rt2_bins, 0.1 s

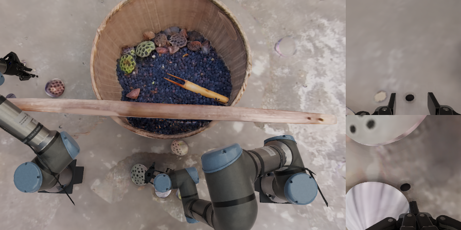R -6 7 21, 0 1 -100, 94 -34 0, 0. L 586 849 59, 21 -30 -93, -81 -58 0, 45. Camera 61 -68 1307, 23 4 -97, 4 -100 -3

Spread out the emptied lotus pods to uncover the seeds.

0 123 130 128 128 128 128 255 128 128 128 128 128 128 121
